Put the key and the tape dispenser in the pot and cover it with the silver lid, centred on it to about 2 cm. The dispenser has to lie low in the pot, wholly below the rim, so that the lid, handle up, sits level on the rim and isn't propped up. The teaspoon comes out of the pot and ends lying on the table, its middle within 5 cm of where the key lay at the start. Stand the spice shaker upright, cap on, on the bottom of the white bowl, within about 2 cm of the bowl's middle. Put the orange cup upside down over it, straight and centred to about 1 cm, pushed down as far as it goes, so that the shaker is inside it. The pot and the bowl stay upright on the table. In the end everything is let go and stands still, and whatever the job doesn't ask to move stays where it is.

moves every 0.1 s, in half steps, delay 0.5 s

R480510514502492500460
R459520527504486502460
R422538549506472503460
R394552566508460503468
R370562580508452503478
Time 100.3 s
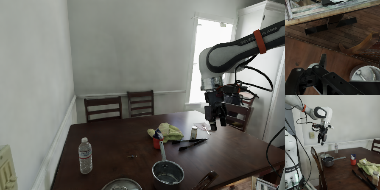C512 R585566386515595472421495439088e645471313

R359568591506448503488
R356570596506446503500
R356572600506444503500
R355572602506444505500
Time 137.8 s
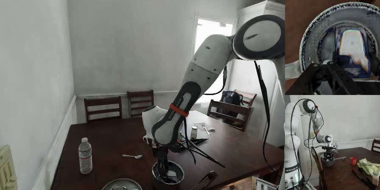C512 R535633395529596494479500402055e582480358

R506500499
R504500498
R504500496
hold
hold
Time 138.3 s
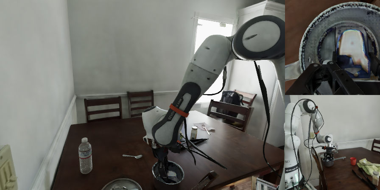C512 R535633395529595494478500402055e582480358

hold
hold
hold
R500498500500500502514
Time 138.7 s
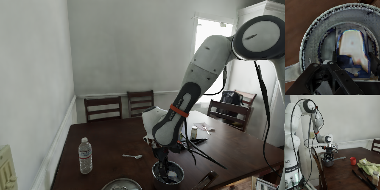C512 R536633395529595494478500402055e582480358

R500498500500500502512
R500496500500500500512
R502496500500500500508
R507470495
R511444491
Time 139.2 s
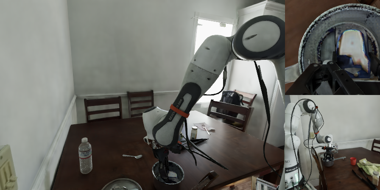C512 R536633394529595494478500402055e582480358

R507400489500498502500
R502364486500496504500
R457364471501492508500
R417380454500488514500
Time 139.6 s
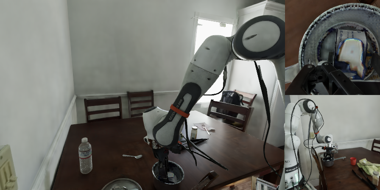C512 R536633395529596494478500403067e583480357

R377416436500484518500
R350446424498484518500
R334468421496486518500
R326478424496488518500
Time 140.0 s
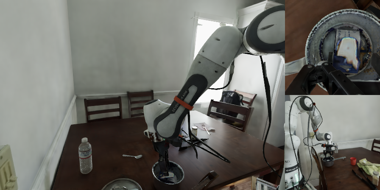C512 R534622394526596495478501402068e589475354

R321486429496488520500
R318492433496490520500
R336504441496490518500
R353512449494492513500
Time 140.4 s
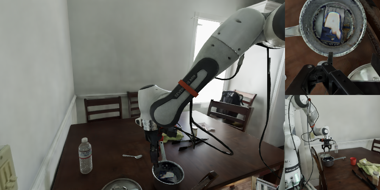C512 R518608387516599500486503401068e595471348

R391534467495496507500
R423554485494500503500
R454552495
R474542497
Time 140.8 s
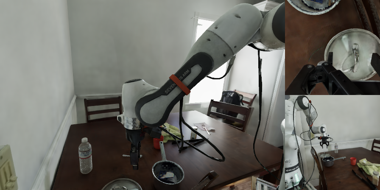C512 R495602376505600503494503400068e589473346

R482528496
R482516498
R482510498
R482510498
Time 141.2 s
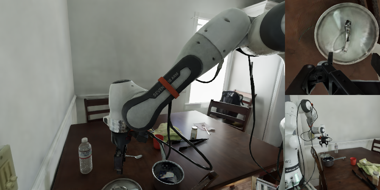C512 R482603371500600502497502400068e583477347

R484510498
R484512498
R484512498
R488512499
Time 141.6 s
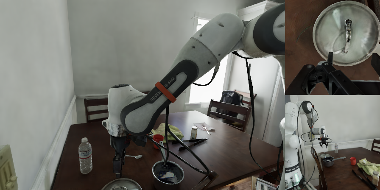C512 R481606371500600502497502400068e580479348

R492510499
R496504498
hold
R502496498
R504496498
R506496501
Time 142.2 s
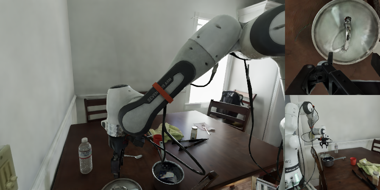C512 R480608371500600500495500400068e579480348

R506496501
R506496501
R506496499
R506496499
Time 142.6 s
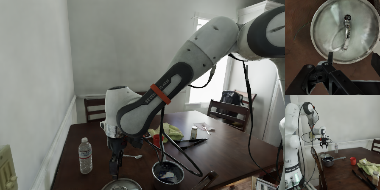C512 R479608371500600500495500400068e578480348

R506496499
R504496498
R504496498
R504496498
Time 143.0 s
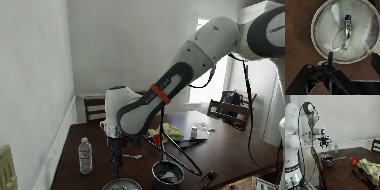C512 R479608371500600500496500400068e578480348

R504496498
hold
hold
hold
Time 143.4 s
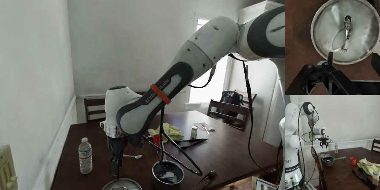C512 R479608371500600500496500400068e578480348

R502502498
R502502498
R504530498500504500478
R504558498500510500478
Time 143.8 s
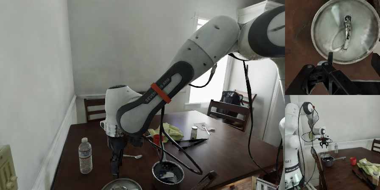C512 R479608371500600500496500400068e578480348

R506594499500514502480
R500622500502516504490
R494620501502514504500
R488608503502510502500
R488570503504506504500
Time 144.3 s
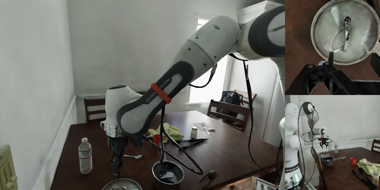C512 R480609371501600500496500400061e578480348

R488540503504506504500
R485518504504504504500
R485508506504504504500
R485506506506504505500
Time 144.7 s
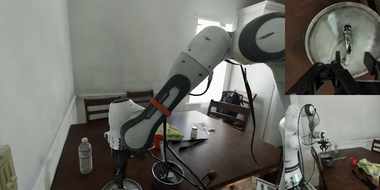C512 R483622370502600499491499400046e574484350

R485506506506504505500
R485508506506504505500
R485508506504504504500
R489508505
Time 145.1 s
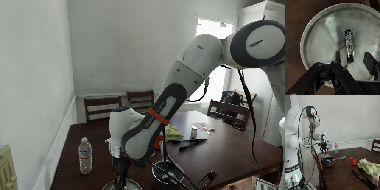C512 R484628369502600498490498401046e571487351

R493508505
R496510504
R498508502
R498504502
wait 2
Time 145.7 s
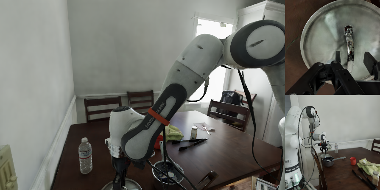C512 R483628370500600499488499401046e570487351

R496498502
R496498502
R496498502
hold
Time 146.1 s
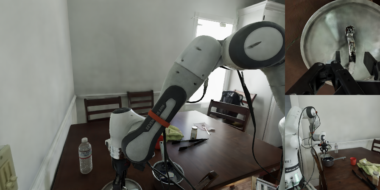C512 R482629370500600500488500401046e570487351

hold
hold
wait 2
R502500498500498498460
R502500498500498498460
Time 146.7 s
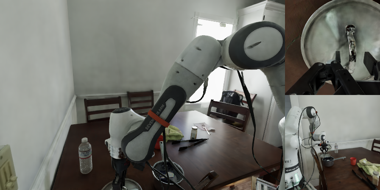C512 R482629370500600500488500401046e570487351

R502500498500498498460
R502500498500500500467
R502500498500500500477
R502500498500500500487
R502498498500500500487
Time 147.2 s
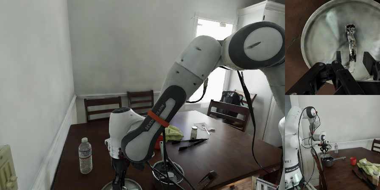C512 R482629370500600500488500401038e570487351

R502498498500500500487
R508470497
R515444496
R536400506
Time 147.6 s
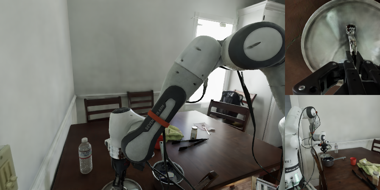C512 R482629370500600500488500401012e570487351

R555360514
R598362537
R639382554
R674422566
R691456570
R696476565
R690482560
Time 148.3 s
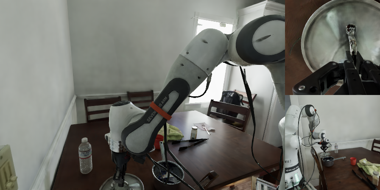C512 R483620372501600501488501401012e575483350

R665482551499498508490
R646480543499498510490
R603486530499500510490
R566494520501500510490
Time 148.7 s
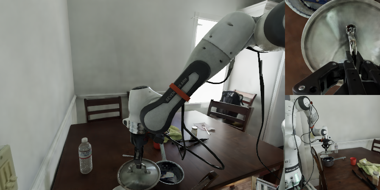C512 R504609383503600501488502401012e590473348

R536494504501500510490
R521494494501498510490
R511490491501498510490
R507486493501500510490
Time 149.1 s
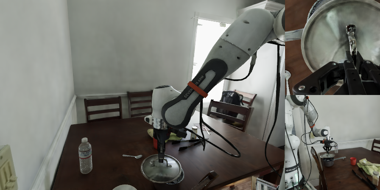C512 R528610393505600500488500401012e602469347

R504484496501500510490
R504482496501500510490
R504484496501500510490
R504484496501500510490
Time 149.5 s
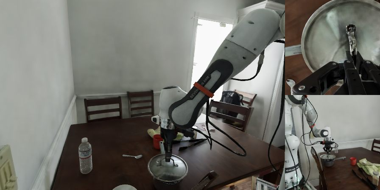C512 R534611395505600500488500401012e605468346

R506486497501500508490
R506488499
R502492498
hold
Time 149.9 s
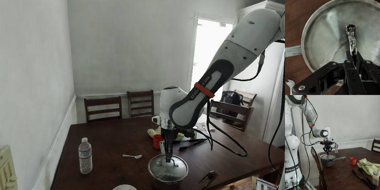C512 R535611395504600500488500401012e606468346

R496502498
R496504500
R496506502
R498504502
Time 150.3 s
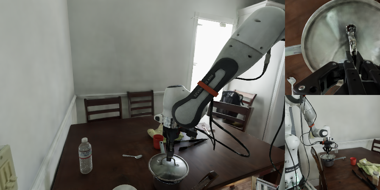C512 R535609395500600500488500401012e608467344

R498504504
R498504502
R496504502
R496504502
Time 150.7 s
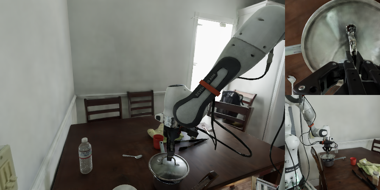C512 R536608394500600500489500401012e609467343

R496504502
R496504504
R496502504
R496500504
R496498504
R498498502
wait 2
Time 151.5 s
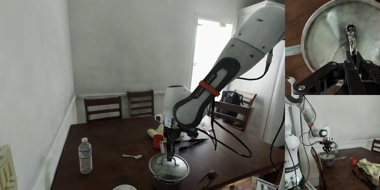C512 R536609394500600500489500401012e609467344

hold
hold
R500512500
R498524502
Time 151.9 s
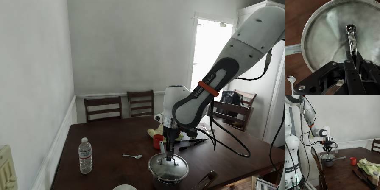C512 R535609395500600500489500401012e608467344

R498534502
R498542502
R498540502
R498536500
R498528500
R498522500
R498514498
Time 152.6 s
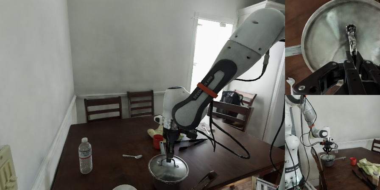C512 R535612395500600500488500401012e606467345

R500510496
R500510496
R502510496
R502510496
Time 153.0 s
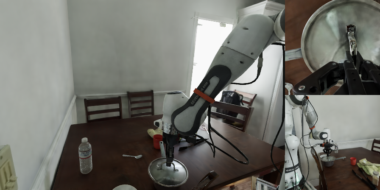C512 R535616395500600500488500401012e603469348

R502510496
R502508496
R502508496
R502508496
R505504494500498500540
R509500495500498500540
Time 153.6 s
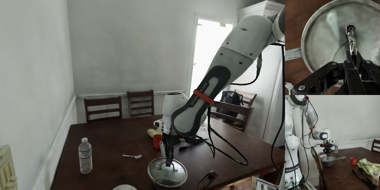C512 R535617395500600500488500401012e602469348

R509472493500498500540
R511442493500500500540
R521406510500502500540
R533376526500506498540
R556386573500510498535
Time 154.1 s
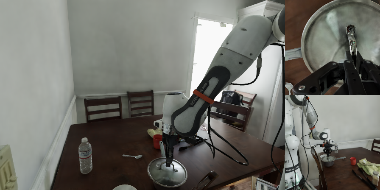C512 R535617395500600500488500401017e602469348

R579410616500512498526
R602444645500512498516
R613472656500512496507
R615486656499512494500
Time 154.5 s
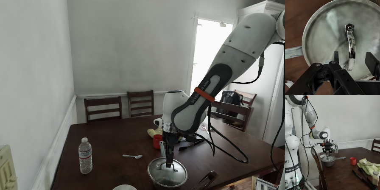C512 R535613395500600500487500401055e605468347

R610492651499512494500
R605494653497510494500
R601496654497510494500
R599496654496512496500
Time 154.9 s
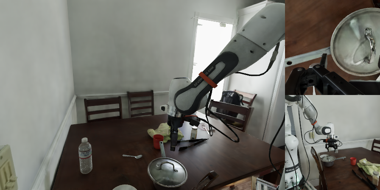C512 R544601411498600501480500402086e613466344

R597496654494512495500
R597498656494512495500
R597498656494512495500
R596498660494512497500
